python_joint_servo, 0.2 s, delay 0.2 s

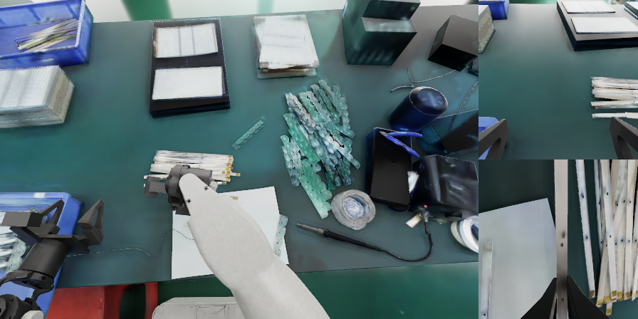R joints -12 -15 35 104 72 -44 90, 495 -4 67, 22 15 -96, 97 -10 20, 8. L joints -30 3 2 -125 5 25 1, 451 234 134, 94 -3 -35, -3 -100 3, 89. Camera 333 -113 624, 42 0 -91, 0 -100 0
right.servo_j([-0.209, -0.253, 0.609, 1.811, 1.257, -0.761, 1.564])
right.gripper.move(0.008)
left.servo_j([-0.528, 0.059, 0.029, -2.181, 0.087, 0.439, 0.023])
left.gripper.move(0.089)

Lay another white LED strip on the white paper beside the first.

right.servo_j([-0.082, -0.258, 0.546, 1.951, 1.371, -0.806, 1.626])
right.gripper.move(0.004)
left.servo_j([-0.529, 0.060, 0.033, -2.177, 0.089, 0.434, 0.026])
